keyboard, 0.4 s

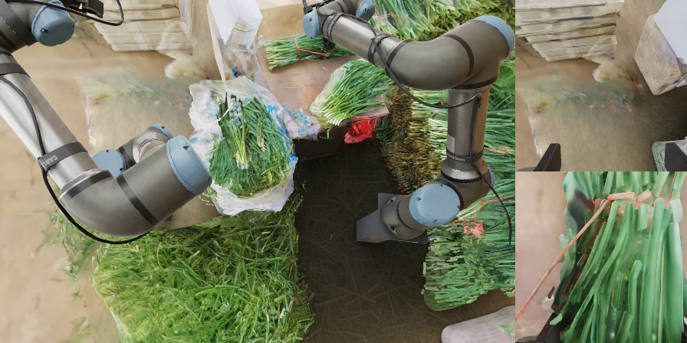R 266 1034 884, -2 100 -1, -24 1 97, 87. L -450 669 664, 3 88 47, 100 1 -8, 87. Camera 1099, 1 95 32, 100 -1 0

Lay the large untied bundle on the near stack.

R> d1 r56 s26
